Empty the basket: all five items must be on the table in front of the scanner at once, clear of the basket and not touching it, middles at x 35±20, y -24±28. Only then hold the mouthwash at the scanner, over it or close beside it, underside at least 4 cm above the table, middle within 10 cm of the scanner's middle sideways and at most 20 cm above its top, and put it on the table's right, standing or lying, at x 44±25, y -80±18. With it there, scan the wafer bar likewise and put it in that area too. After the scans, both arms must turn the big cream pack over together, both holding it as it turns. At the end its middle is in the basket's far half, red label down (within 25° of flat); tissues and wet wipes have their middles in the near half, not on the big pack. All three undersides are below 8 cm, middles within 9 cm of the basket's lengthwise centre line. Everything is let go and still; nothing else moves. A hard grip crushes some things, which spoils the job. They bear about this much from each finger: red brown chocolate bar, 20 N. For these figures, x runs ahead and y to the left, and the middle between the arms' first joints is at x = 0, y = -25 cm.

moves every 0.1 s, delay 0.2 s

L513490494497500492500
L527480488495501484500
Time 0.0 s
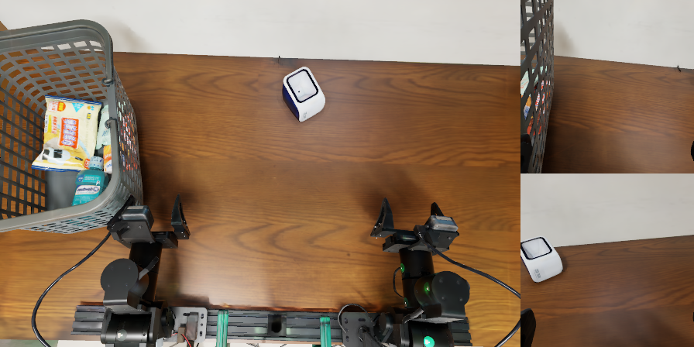C569 R578659294509509599600502491097 L448662297500516599600493501096

L530454487496497478500
L520434491498490474500
L510429501495484474500
L505426510494481474500
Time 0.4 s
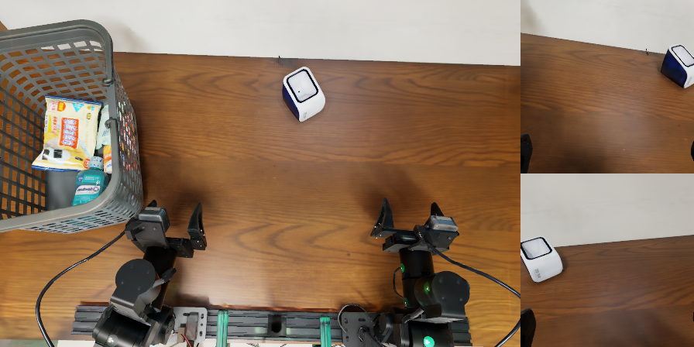C569 R578659294509510599600502491097 L461658292514526595598481491096

L500424519494479474500
L499424524494479474500
L493431526495478475500
L488437527495478476500
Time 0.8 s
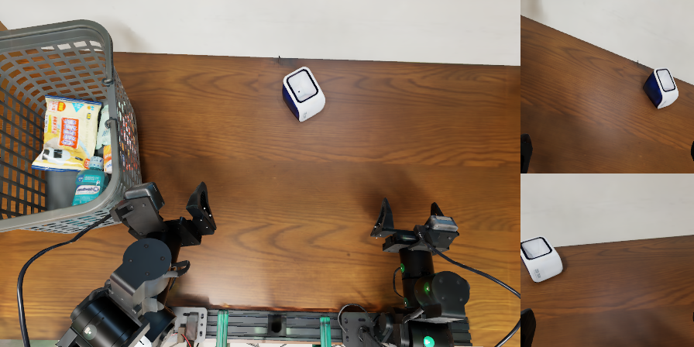C569 R578659294509510599600502491097 L465640294509535593593463505096

L478447526496477478500
L474453524497478478500
L469464520497480480500
L467471518497481482500
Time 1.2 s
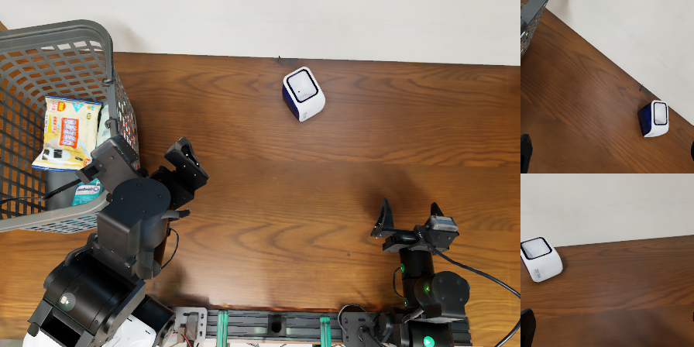C569 R578659294509510599600502491097 L461620304494546588578447533096

L465479515497482484500
L465483514497482485500
L464487511497482486500
L462488511498482487500
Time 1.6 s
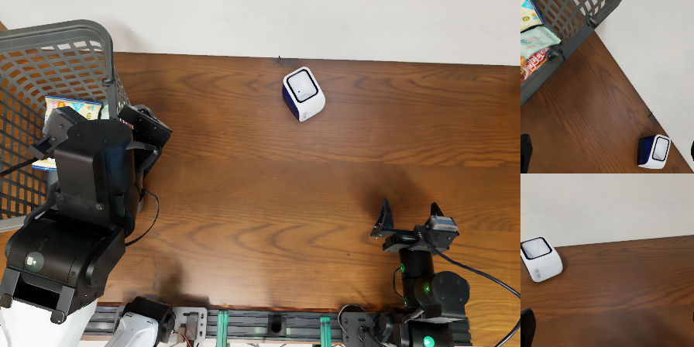C569 R578659294509510599600502491097 L450614310481555582561441553096

L461491510498482487500
L461494510498482488500
L461496510498482488500
L460497509498482488500
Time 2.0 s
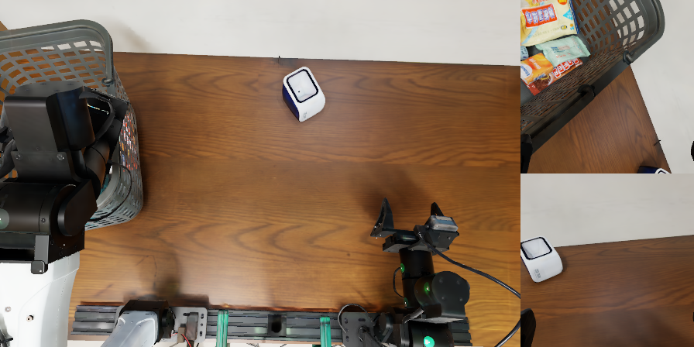C569 R578659294509510599600502491097 L434614313470565570538441571096

L459498509499482489500
L460499509499482489500
L460500508499483489500
L461500508499483490500
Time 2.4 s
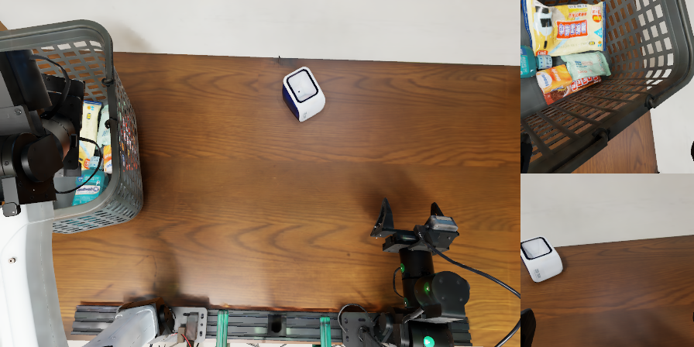C569 R578659294509510599600502491097 L422615316464572559518443580096

L473498506501488493500
L477497506502490494500
L478497504501490494500
L476497504501490495500
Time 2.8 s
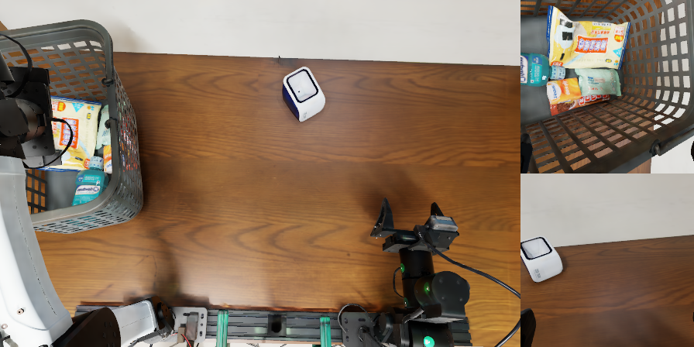C569 R578659294509510599600502491097 L409618318462579548497448585096

L479499504501491496500
L486498503502494497500
L488496503502495498500
L489496502502495498500
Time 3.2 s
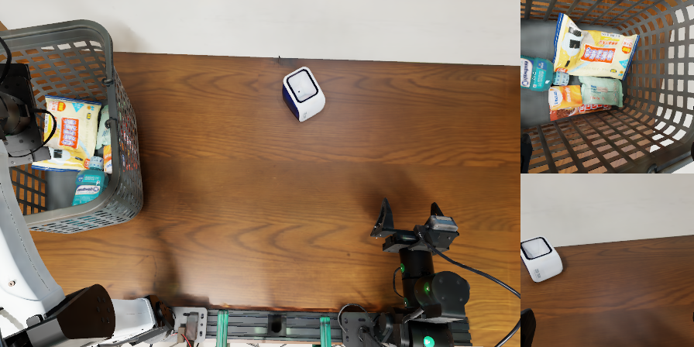C569 R578659294509510599600502491097 L403619319462582542486450585096

L487497503501495498500
L487498502501495497500
L487498503501495498500
L488498503502495498500
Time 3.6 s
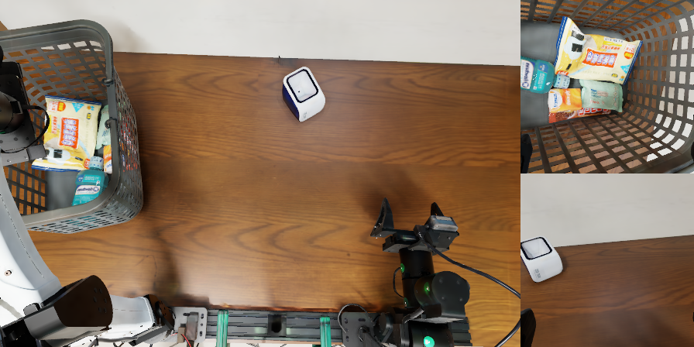C569 R578659294509510599600502491097 L401620319462583540483450585096

L490497502502496499500
L492496501502497499500
L495495501
L495495502
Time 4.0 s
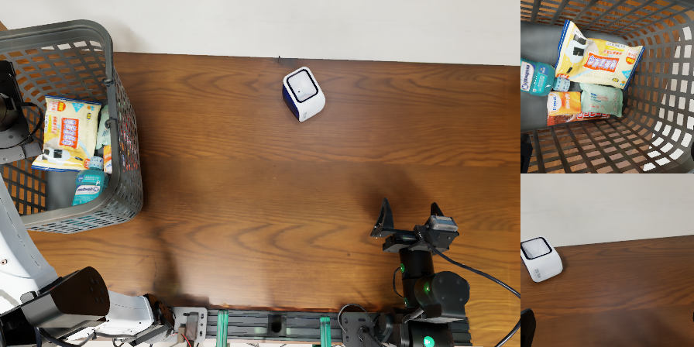C569 R578659294509510599600502491097 L398621320462584538478451585096

L496496502
L496496502
L497497501
L498498501
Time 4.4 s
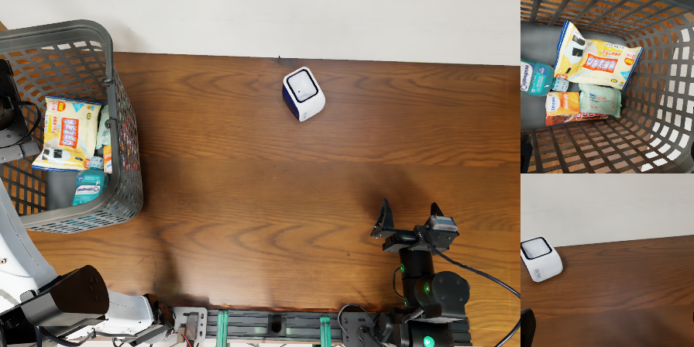C569 R578659294509510599600502491097 L397620320462584539478451584096

hold
hold
hold
hold
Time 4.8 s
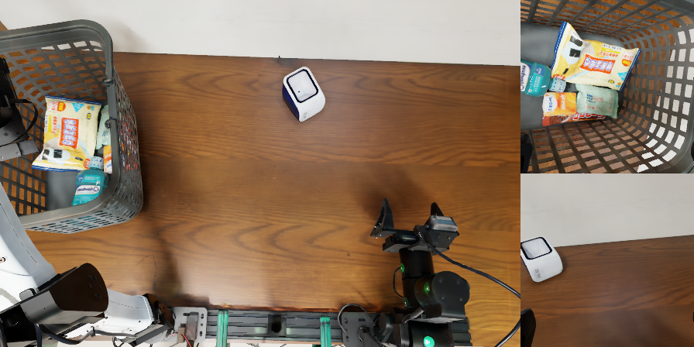C569 R578659294509510599600502491097 L397619320462584539477450583096

L499508499496507500500
L499517497493515500500
L500525496489522501500
L503530496487526501500
L504528496488529502500
L504528496489530502500
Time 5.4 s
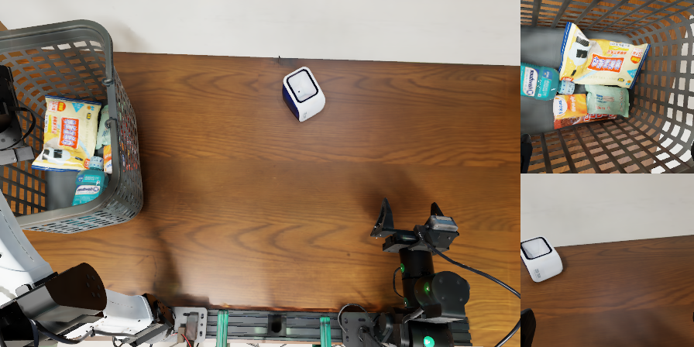C569 R578659294509510599600502491097 L395624319466586538485456588096

L504528494489531502500
L505527494489531503500
L505527494490532503500
L505528494490532503500
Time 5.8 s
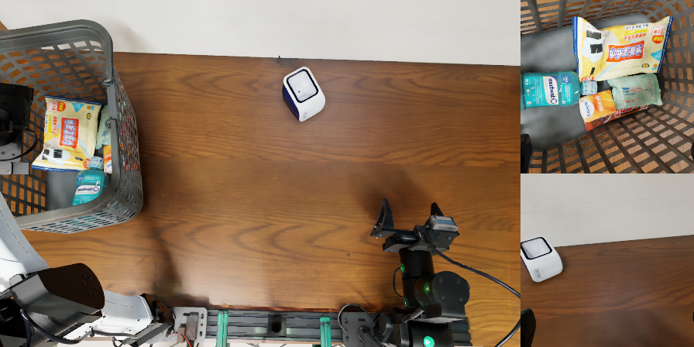C569 R578659294509510599600502491097 L395633318475591534508467594096

L505529493490532502500
L505530493491531502500
L504532493491531502500
L504533492490531501500
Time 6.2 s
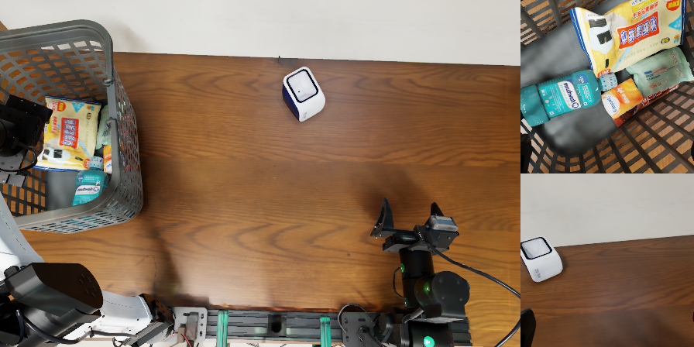C569 R578659294509510599600502491097 L395641316483594531535477591096

L504534492490532501500
L503536492490532501500
L504536492490532501500
L504536491490532501500
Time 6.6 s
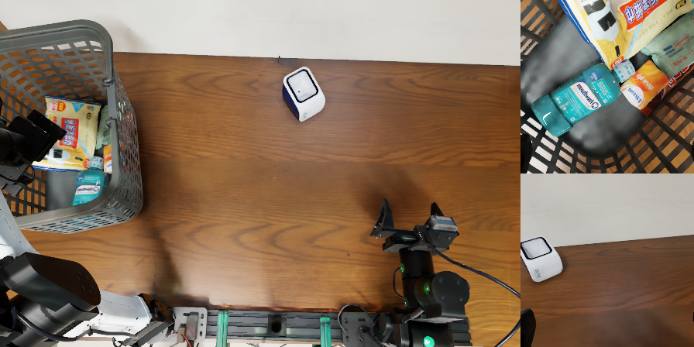C569 R578659294509510599600502491097 L395650313489596526559485580096

L503535491490532501500
L503536490490531500500
L503536490491531500500
L503536489491531500500
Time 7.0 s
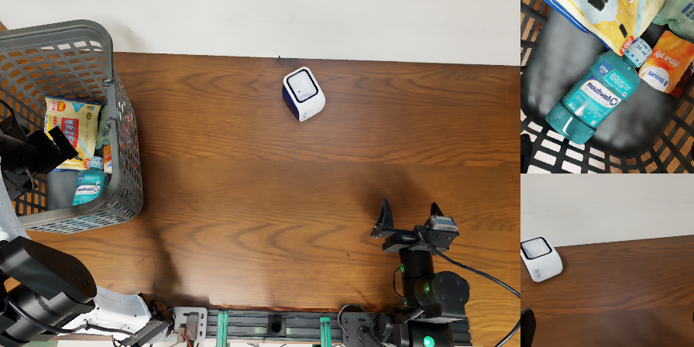C569 R578659294509510599600502491097 L395659311495598518579493561096

L503535488490531501500
L502534487490530501500
L501526489492523501500
L501523489493521501500
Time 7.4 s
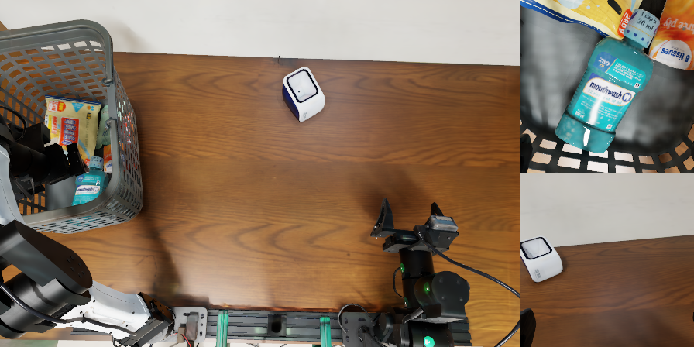C569 R578659294509510599600502491097 L395669309499599512593496538096

L500521490494519501500
L501522489493518501500
L501521489493516500500
L501519490494514500500
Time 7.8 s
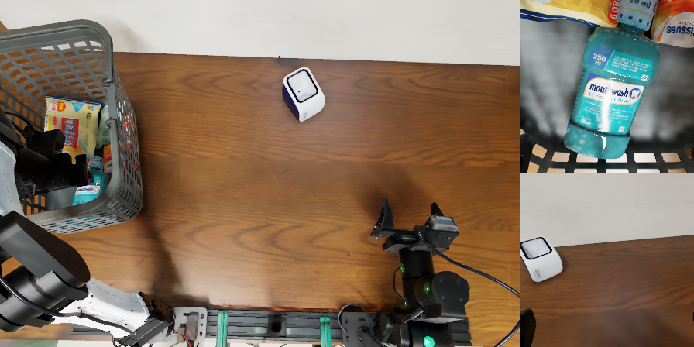C569 R578659294509510599600502491097 L395674307500600507598498520096

L501517491495512500500
L502517490495511500500
L502517490495511500500
L502516491495510500500
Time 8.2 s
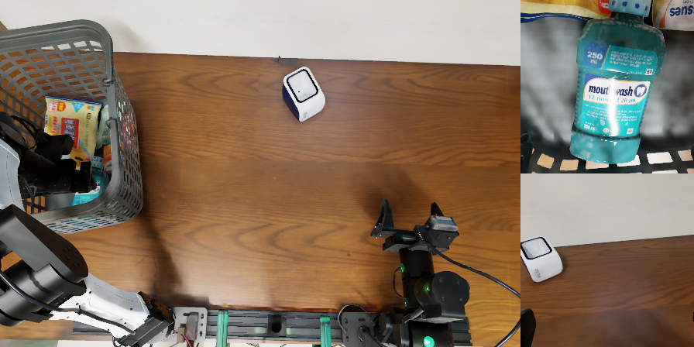C569 R578659294509510599600502491097 L395678306501600504600499508096

L502513492495508500500
L502511492496506500500
L502509493497504500500
L503509494497503500500
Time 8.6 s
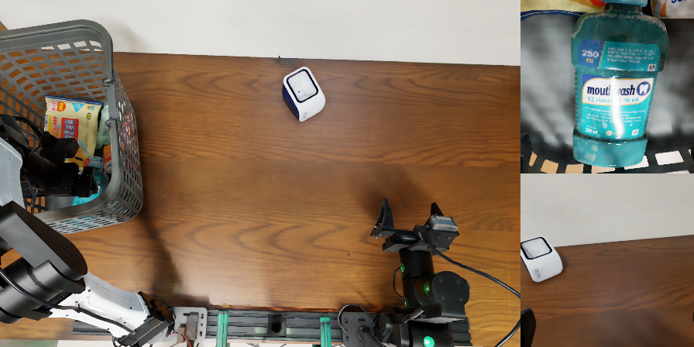C569 R578659294509510599600502491097 L395680305501600502600499501096

L503508494497503500500
L503508494497502500500
L502506495498502500500
L501504497
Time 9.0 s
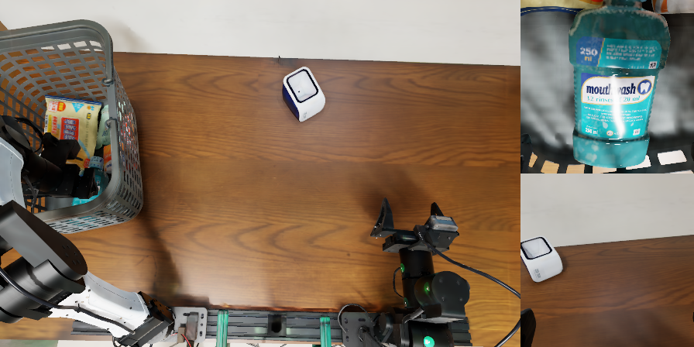C569 R578659294509510599600502491097 L395681304501600500600499500096

L501502499
hold
hold
hold
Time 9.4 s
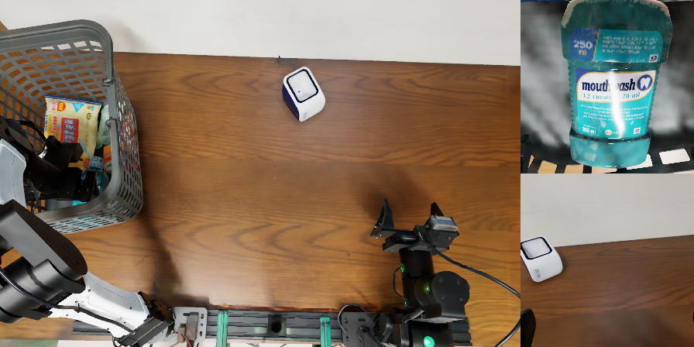C569 R578659294509510599600502491097 L395682303500600499600499499096

L500511502
L500521504
L502526503
L503524501
L503519501499499499500
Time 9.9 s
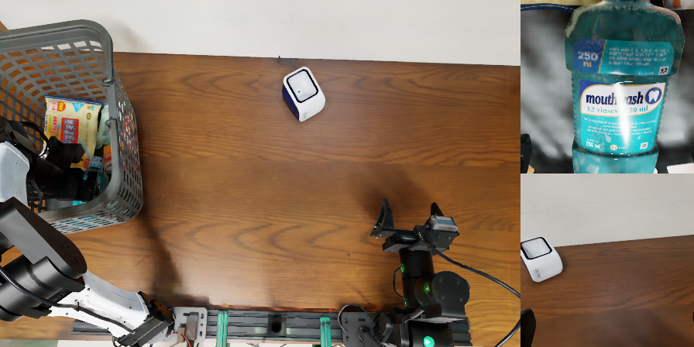C569 R578659294509510599600502491097 L394686304499600500600501499096

L502514502
L503512501
L503510501
L503510501
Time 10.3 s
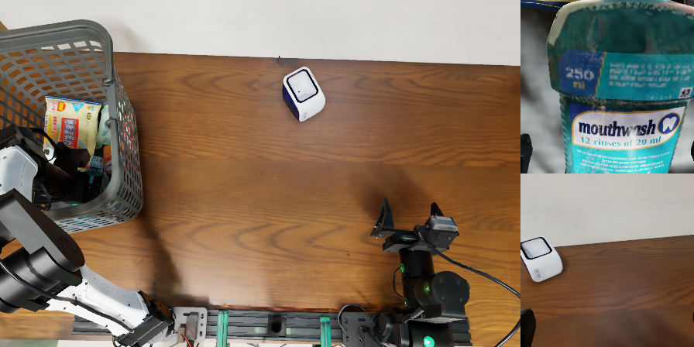C569 R578659294509510599600502491097 L394692304500600500600500499096

L503510501
L503510501
L503508501
L503505501499499499494
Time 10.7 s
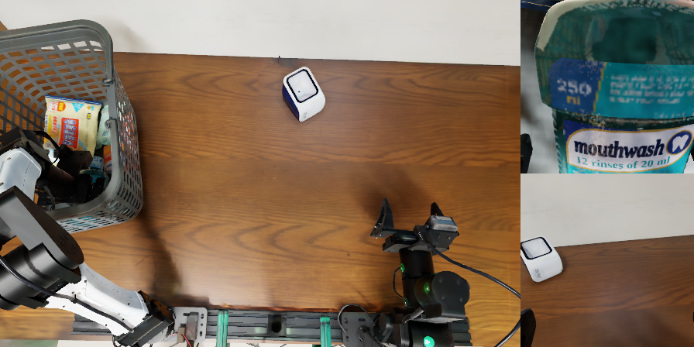C569 R578659294509510599600502491097 L394695304500600500600500498096

L503503501499499499494
L503502502500499500488
L503501502500499500488
L503501501500499500488
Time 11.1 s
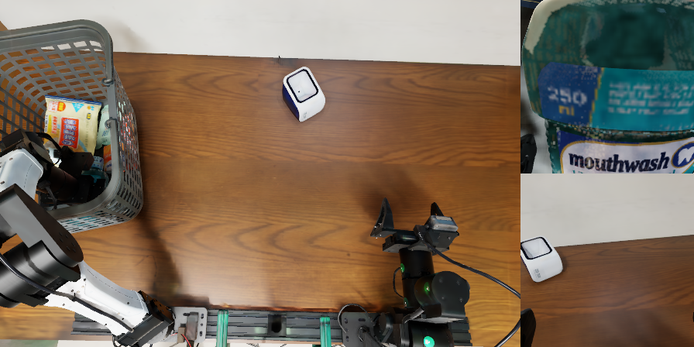C569 R578659294509510599600502491097 L394697304500600499600500498088

L502500501500499500488
L501500501500499500488
L501500501500499500488
L499500501500499500488
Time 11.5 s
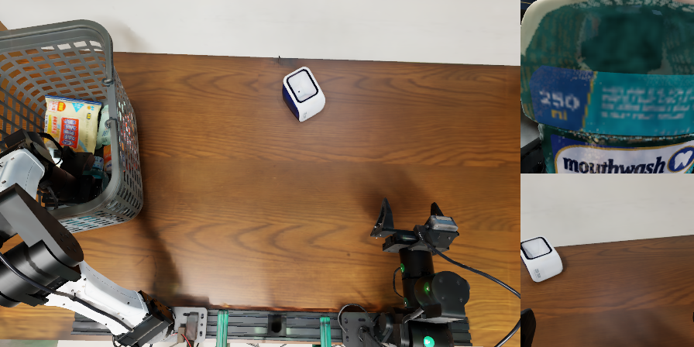C569 R578659294509510599600502491097 L395697304500600499600500499070

L499500501500499500494
L499500501500499500494
L499500501500499500494
L499500501500500500504
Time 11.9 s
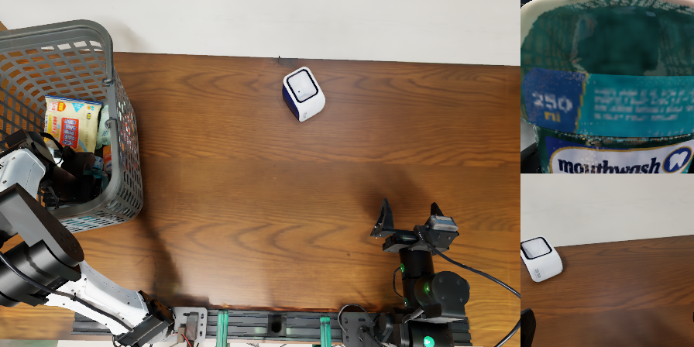C569 R578659294509510599600502491097 L395697304500600499600500499067

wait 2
L501476502
L504452503501500500500
L507431509505500501500
L507417514510501503500
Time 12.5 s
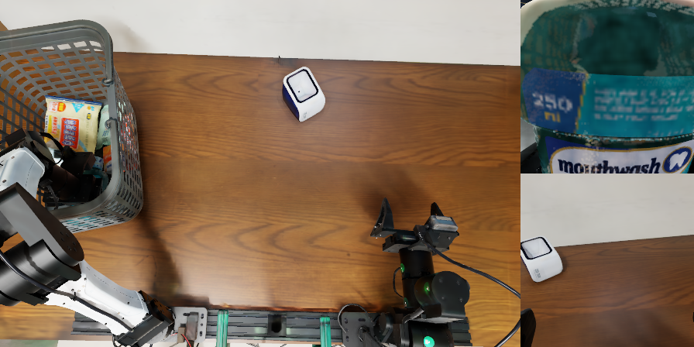C569 R578659294509510599600502491097 L396696304502600497600498500067

L507408519516501506500
L503429519516502506500
L506430519518502505500
L511427516518503503500
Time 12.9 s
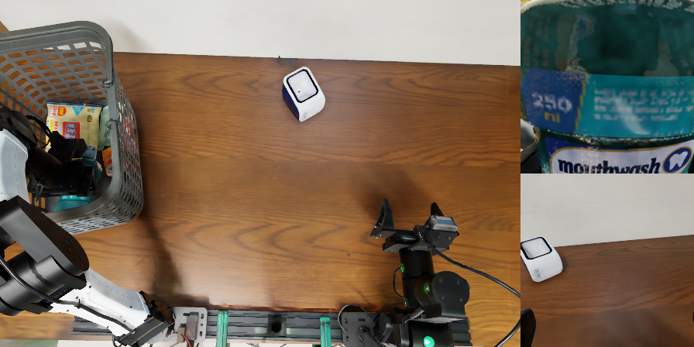C569 R578659294509510599600502491097 L399679304504600495600496500067

L513414519521504503500
L509427518521503504500
L511425517523504505500
L516423513522505503500
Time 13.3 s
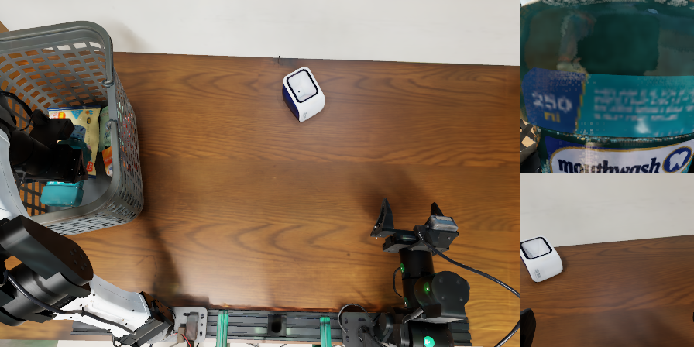C569 R578659294509510599600502491097 L401660309502600506600498498067

L522413513525506504500
L519429511523505504500
L523428508523506504500
L532426504523507503500
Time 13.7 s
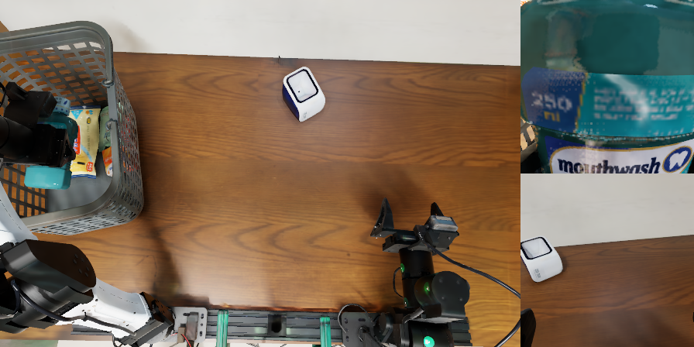C569 R578659294509510599600502491097 L403642313500598521600501496067

L541417504526509504500
L535434501522507503500
L541441496521507502500
L547447493519507501500
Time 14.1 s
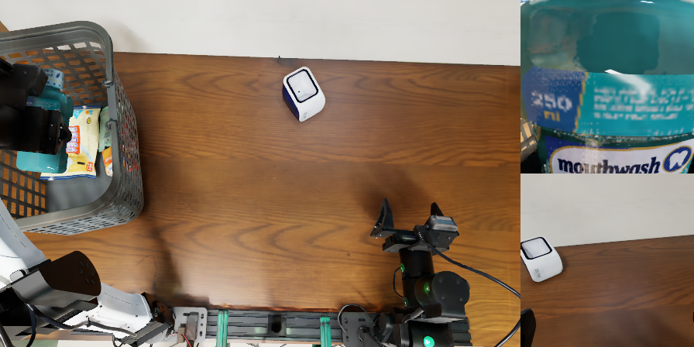C569 R578659294509510599600502491097 L410626315499593536600504491067

L555454492516509500500
L557459489514509500500
L553465488512508499500
L551475486509507499500
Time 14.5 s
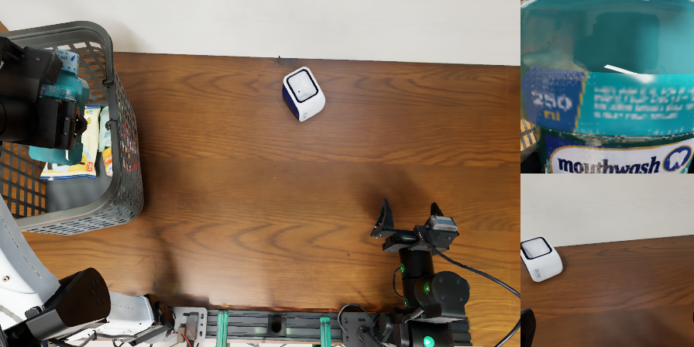C569 R578659294509510599600502491097 L421618315501590544599506486067

L549484485505506499500
L546489484503506499500
L542495484502505500500
L540499482501504500500
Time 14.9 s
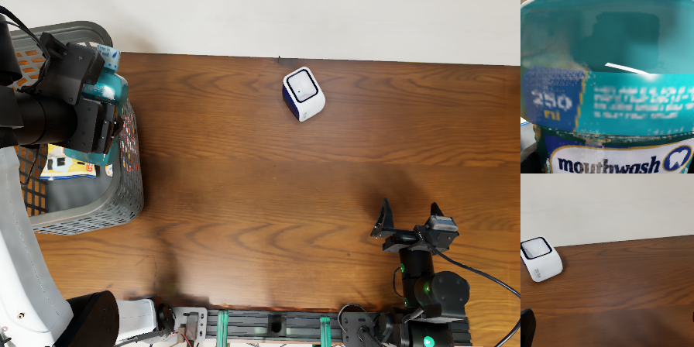C569 R578659294509510599600502491097 L440613313508588548597505475067

L539501483501504500500
L536503484501504500500
L534507485500504500500
L532509485500504501500
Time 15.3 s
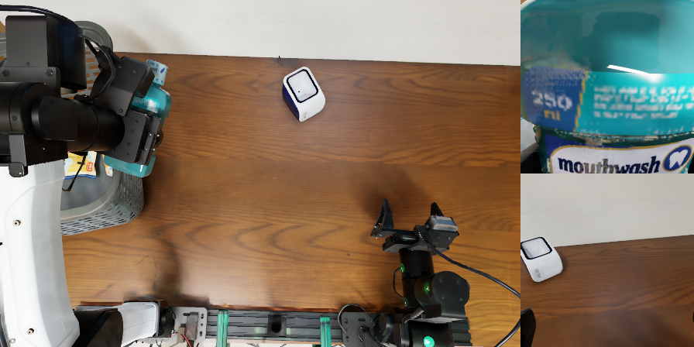C569 R578659294509510599600502491097 L455617310512590541594502467067

L530511486500504501500
L528513486500504501500
L527514486500504501500
L526515486500505501500
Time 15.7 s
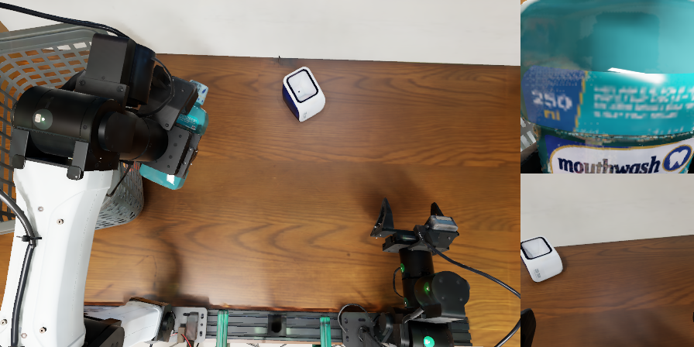C569 R578659294509510599600502491097 L466624308514593534592501461067

L525516485500505501500
L524516486500505501500
L524516486501505501500
L524517487501505501500
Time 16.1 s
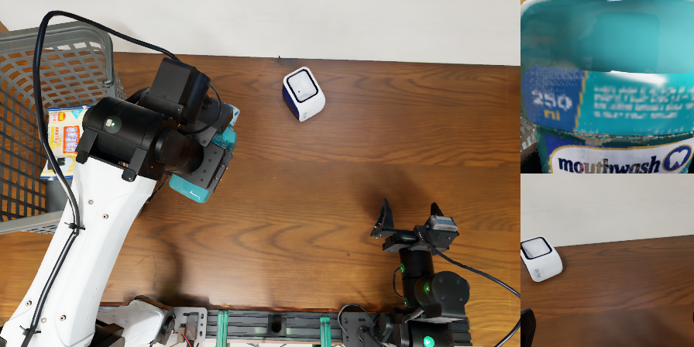C569 R578659294509510599600502491097 L478636304513596525588500453067

L523519487500505502500
L522520487499505502500
L523523489498506502500
L523526490497506503500
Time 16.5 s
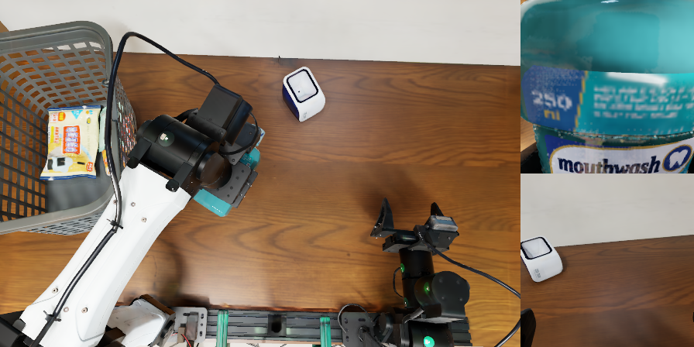C569 R578659294509510599600502491097 L487645300512597520585500447067

L523528490497506503500
L523528489498506503500
L522527489498506503500
L522528488498506503500
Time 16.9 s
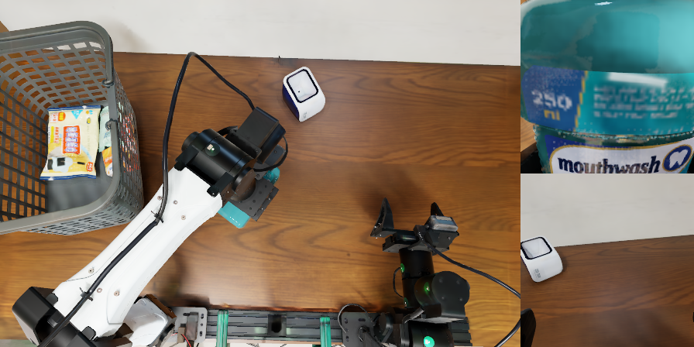C569 R578659294509510599600502491097 L496655296510598514581500441067

L522528488498506503500
L521528488497506503500
L521528487498507503500
L521529487498507502500
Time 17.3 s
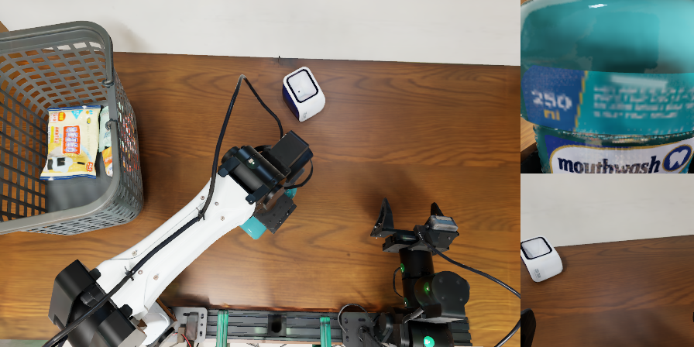C569 R578659294509510599600502491097 L504666292507599509576501435067

L521528486498507502500
L520528487498507502500
L520529486497507502500
L520529485497507502500
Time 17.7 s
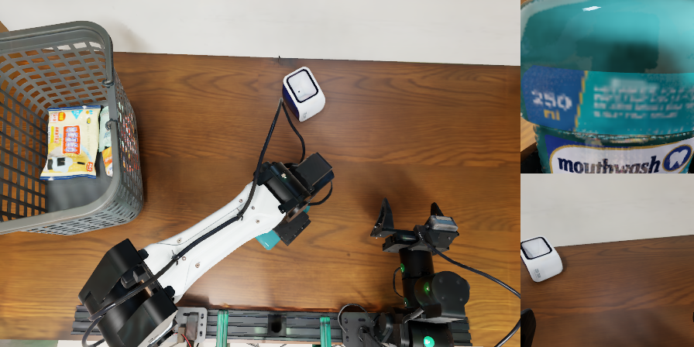C569 R578659294509510599600502491097 L512678288503600505571501429067

L520529484497507502500
L520527485498507501500
L517523486498506501500
L513518489498505501500
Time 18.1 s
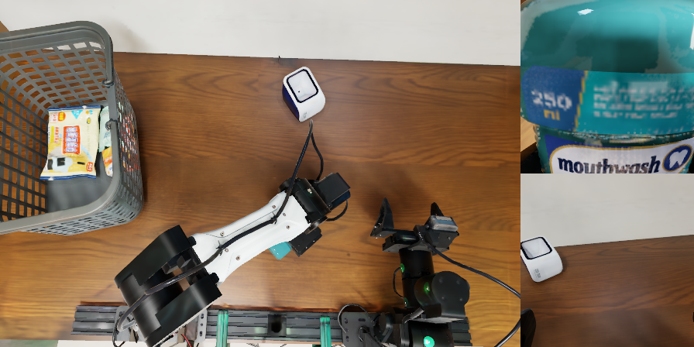C569 R578659294509510599600502491097 L520689283499600502565502424067

L508514493499503500500
L506511497
L503508499
L500508497
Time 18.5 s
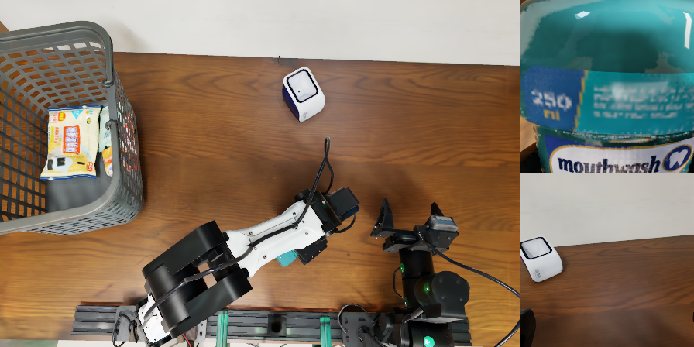C569 R578659294509510599600502491097 L523698280497600500562502421067

L500507497
L500506497
L501505497
L501504497
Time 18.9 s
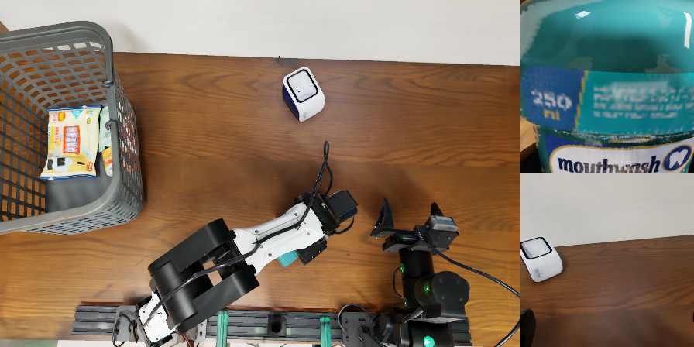C569 R578659294509510599600502491097 L524701280497600500562502421067

L500502497
L500500497
L500499497499502498518
L500499497499502498518
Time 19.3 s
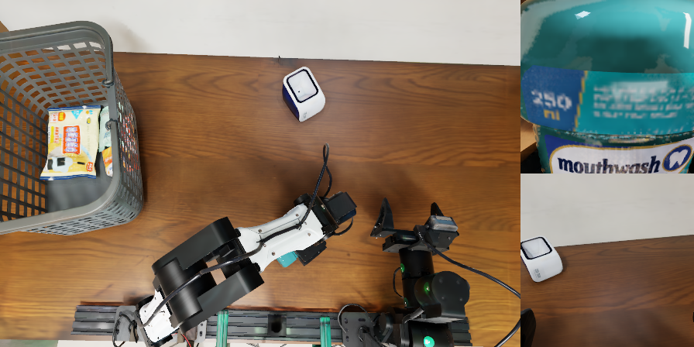C569 R578659294509510599600502491097 L524704280497600500562502421067

L500499497499502499511
L499499497
L499499497
L499499497
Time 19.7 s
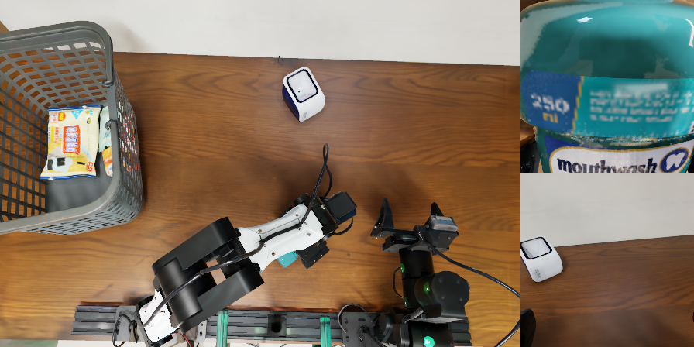C569 R578659294509510599600502491097 L524704280498600501562502421084

L500498497
L501497499
L501497499
L501497500
